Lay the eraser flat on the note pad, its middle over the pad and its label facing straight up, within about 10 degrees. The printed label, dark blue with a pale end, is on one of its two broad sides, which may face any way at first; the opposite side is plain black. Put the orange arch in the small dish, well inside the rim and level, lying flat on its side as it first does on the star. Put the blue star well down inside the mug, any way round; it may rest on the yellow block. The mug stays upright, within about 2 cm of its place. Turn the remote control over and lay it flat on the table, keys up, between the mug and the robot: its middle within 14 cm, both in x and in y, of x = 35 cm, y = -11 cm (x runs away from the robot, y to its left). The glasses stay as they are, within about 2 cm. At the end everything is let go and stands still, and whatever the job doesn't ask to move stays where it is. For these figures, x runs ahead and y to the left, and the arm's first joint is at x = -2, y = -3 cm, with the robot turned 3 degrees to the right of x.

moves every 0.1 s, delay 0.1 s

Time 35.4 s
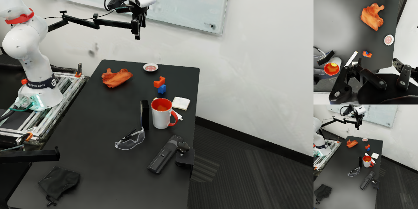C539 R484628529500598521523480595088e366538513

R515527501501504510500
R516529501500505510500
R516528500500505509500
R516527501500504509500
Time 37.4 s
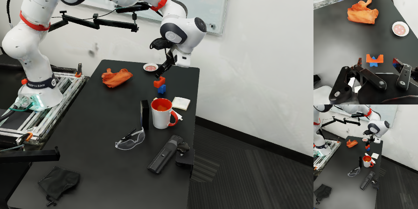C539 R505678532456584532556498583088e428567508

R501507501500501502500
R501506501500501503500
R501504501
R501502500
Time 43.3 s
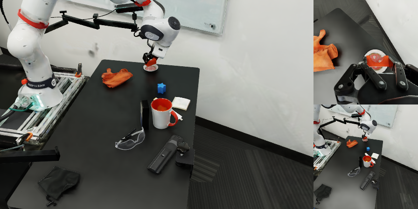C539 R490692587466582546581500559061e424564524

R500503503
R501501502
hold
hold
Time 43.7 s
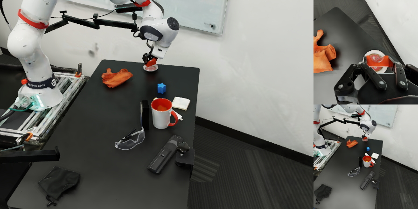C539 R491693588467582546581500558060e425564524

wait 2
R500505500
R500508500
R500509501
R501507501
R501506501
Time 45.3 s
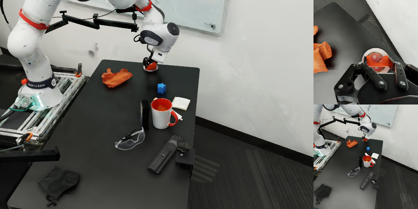C539 R490699588467582546581500558060e427567525

R500500500500501500512
R500500499500500500505
hold
hold
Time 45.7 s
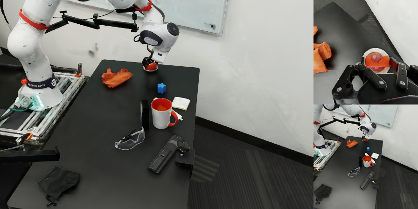C539 R490699588467582547581500558073e426566524

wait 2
R500487500
R500474500
R503468487498496497500
R505473472495492494500
R508488464494490492500
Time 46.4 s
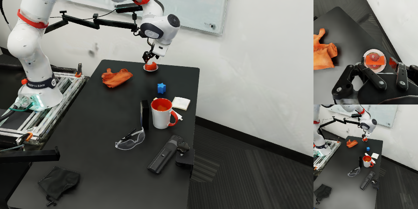C539 R492688583468585542578498563073e422562523

R508496466494489492500
R505502478495493494500
R507501477495493494500
R508498471494490492500
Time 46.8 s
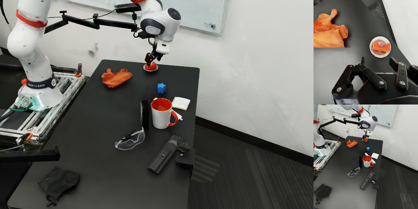C539 R495686571472591531568496573073e419558522

R507498476496492494500
R506499477496492494500
R508500472494490492500
R507500475495493493500
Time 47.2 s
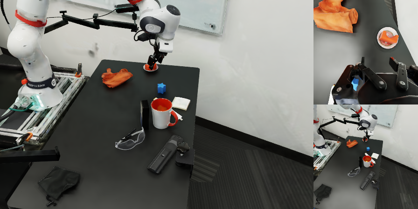C539 R499686559479596520557495582073e416556521

R505498477496493494500
R508499473495490492500
R507499475495493493500
R505500478496493494500
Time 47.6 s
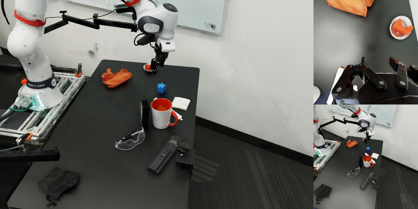C539 R502685548486598512547496588073e414554519

R507502478496492494500
R508503475496493494500
R503501487498496496500
R502502493498497497500
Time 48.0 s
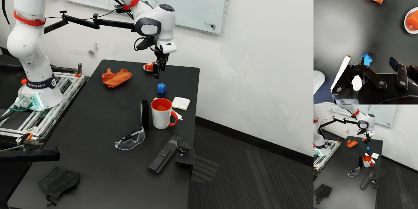C539 R504685540492600506538497592073e412553518

R503504491497496497500
R504506488497496496500
R504505491498497497500
R503504494499497498500
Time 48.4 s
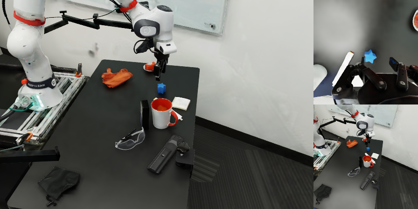C539 R505686536496600502534499594073e412553518

R503503494499497498500
R503504494499498497500
R502504494499498498500
R502503495499498498500
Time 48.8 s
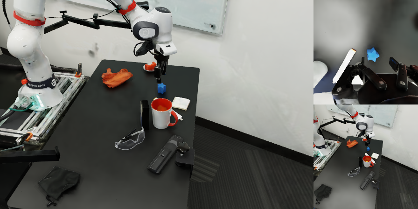C539 R506688533499600500530500595073e412553518

R502501498
hold
hold
hold
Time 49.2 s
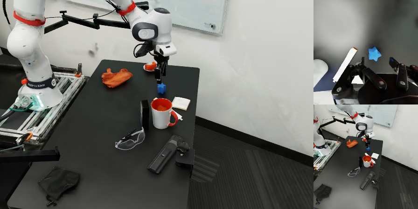C539 R506688533500600500529500596073e413553518

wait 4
R500508500
R500515500500499500500
R501517500500498500500
R502512500
R502507500
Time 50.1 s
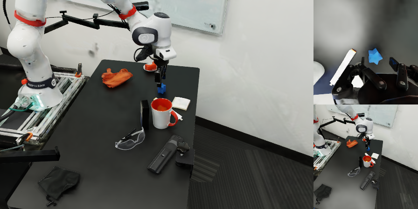C539 R506694533500600500528500596073e415555518

R501507499500499500500
R501508499
R501507499500499500500
R501507499
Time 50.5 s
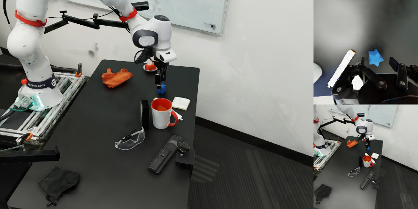C539 R506697533500600500527500596073e417556518

R501505499
R501503499
hold
hold
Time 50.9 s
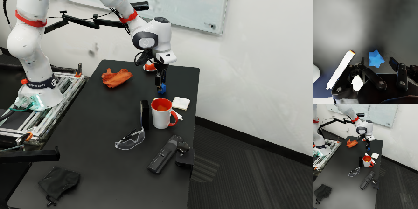C539 R506698533500600500527500596073e418557518

hold
R501500499500499500460
R501500500500499500460
R500500500500500500460
R500500500500500500460
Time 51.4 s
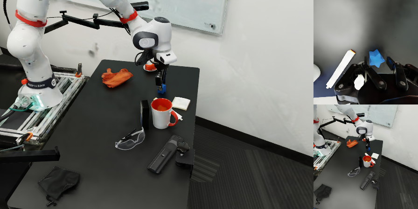C539 R507698533500600500526500597054e418557518

R500500500500500500460
R500500500500500500460
R500500500500500500460
R500486498500499500460
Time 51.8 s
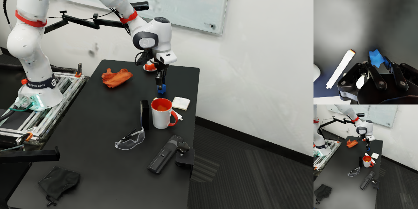C539 R507698533500600500526500597042e417556518

R500473496
R499455488500496501490
R497450483500494501490
R498450477501495500490
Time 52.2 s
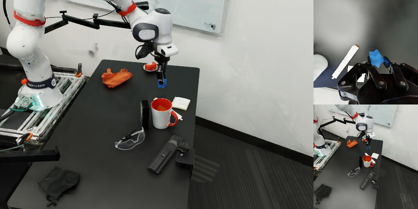C539 R507682528500600499521501598042e410551516

R498453477501495500490
R497462468500494501490
R498468461500493501490
R499481459501494500490
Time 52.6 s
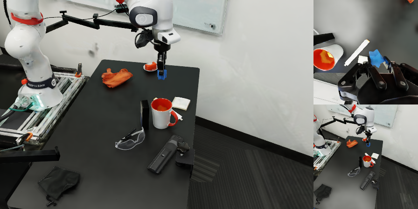C539 R507665514500600499512501599042e401546512

R499490465501496500490
R498496469500496500490
R499497482
R499497479500498500490
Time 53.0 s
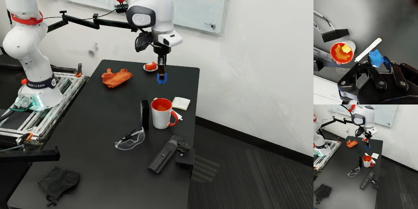C539 R507662500500600500507500600042e399545509

R499499475501497500490
R499499463501497500490
R500500477
R501500482500497501490
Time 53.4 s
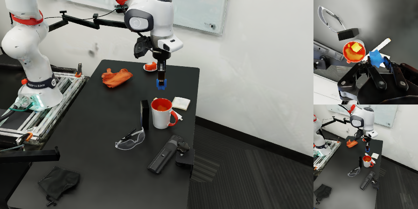C539 R506662488500600500503500600042e399545506

R501500478500496500490
R500499467
R500500476501498500490
R501505489501497500490
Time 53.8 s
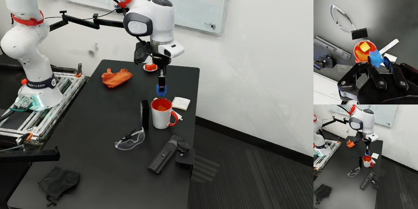C539 R506662478500600500499500600042e400546504

R501509492
R500509490500498500490
R501506492
R501504495
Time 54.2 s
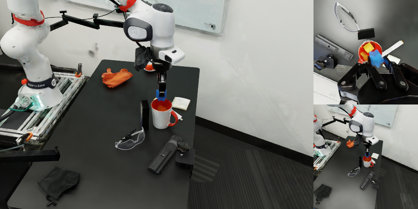C539 R506666475499600500496500600042e402547503

R501505494500499499490
R501505494
R501505495500498500490
R501504496
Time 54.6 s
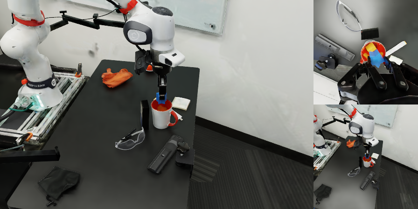C539 R506667473500600500495500600042e403548502

R501502497
hold
hold
hold
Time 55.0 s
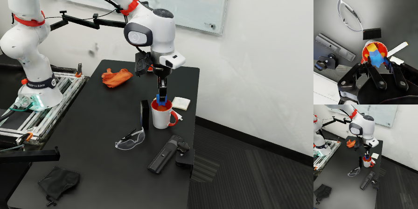C539 R506668472500600500494500600042e405549502

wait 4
R500512500
R500522500
R501519499
R502514499
R501510500
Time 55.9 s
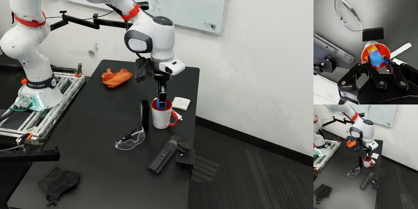C539 R506675472500600500494500600042e408550501

R500515500
R501514500
R501509500
R501505500
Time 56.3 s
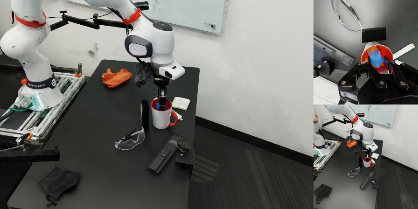C539 R506680472500600500494500600042e410551501

R501506500
R501507500
R501508500
R501508500
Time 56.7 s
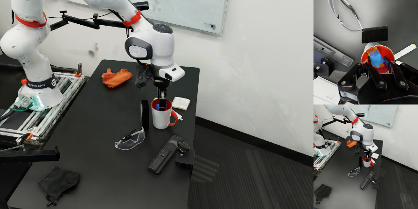C539 R506682472500600500494500600042e411552501

R501505500
R501503500
R500501501
R500501501
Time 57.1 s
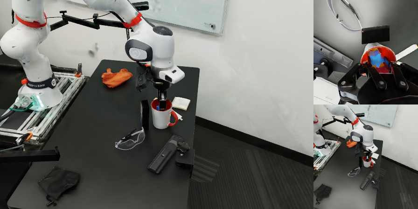C539 R506684472500600500494500600042e412553500

hold
R501500500501500500514
hold
hold
R500500500500500500496
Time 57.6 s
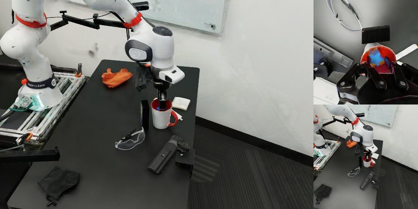C539 R506684471500600500494500600047e412553500

hold
hold
hold
hold
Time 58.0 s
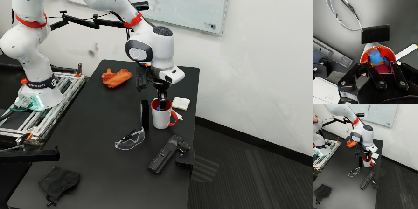C539 R506684472500600500494500600043e410552500

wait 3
R500488500
R500477500
R497461500
R495456500500500499500
R484469496501498493500
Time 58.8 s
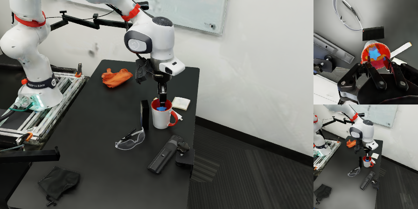C539 R506670471501600500494500600043e404548501

R473484494501496487500
R478499495501497490500
R482500498501497492500
R488500499502497492500
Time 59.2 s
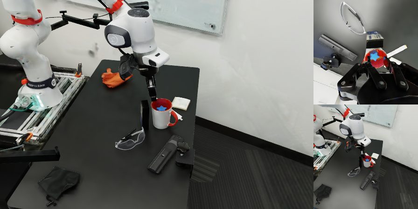C539 R498666469514599502489500599043e391542503

R480501495502498490500
R486500498501498494500
R494499501501498495500
R494500499501499495500
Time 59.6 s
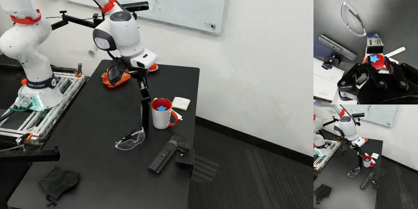C539 R493666468524597504486500599043e385541504

R490500498500499495500
R490499498500499496500
R494499499501499496500
R493501498501498496500
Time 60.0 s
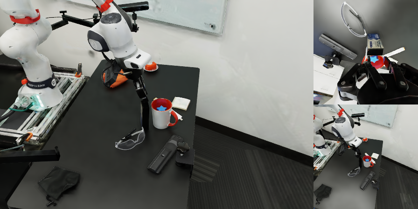C539 R489666467530595505485500599043e382540504

R493500499500498496500
R494499500500499497500
R497499501
hold
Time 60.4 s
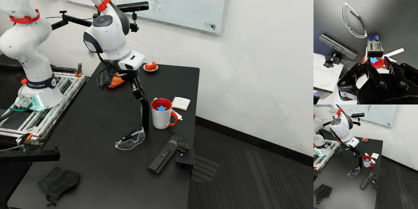C539 R487666466533594505483500599043e380539505

hold
hold
hold
hold
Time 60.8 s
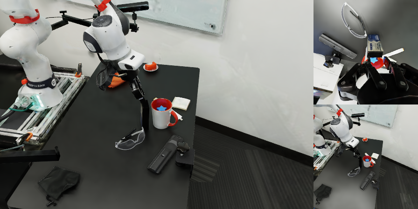C539 R487666467534594505483500599043e380539505

R499500500501500496534
R498501499502501492534
R496502499502501487530
R496502501502500485521
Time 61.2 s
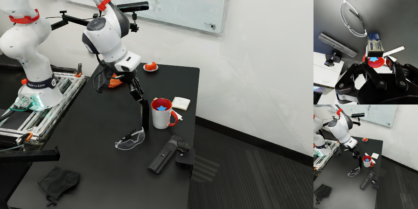C539 R487666466541591507484500599060e380539505

R497502502502500484511
R497502500502500483500
R500505499502500482500
R502508500503500482500
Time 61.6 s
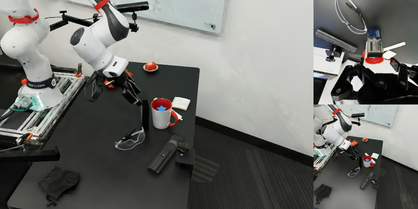C539 R485667467561579510484500599077e380540504

R507513499502501488500
R508515499500501495500
R510512503
R508508503
